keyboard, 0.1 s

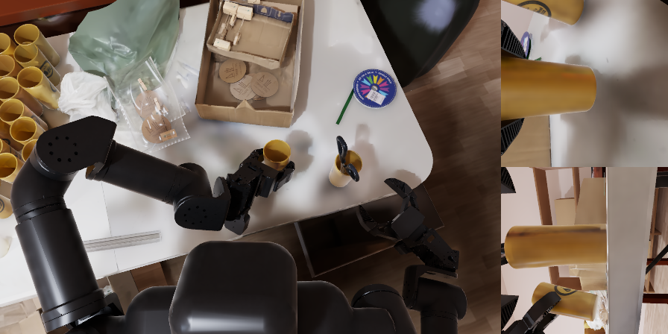R 284 1041 272, -66 -1 75, -75 0 -66, 94. L 65 1032 344, 44 68 59, -86 12 50, 59. Camera 1138, 0 95 30, 100 0 0

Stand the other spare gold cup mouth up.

R> x1 L> a1 f2 i3 e2 x5
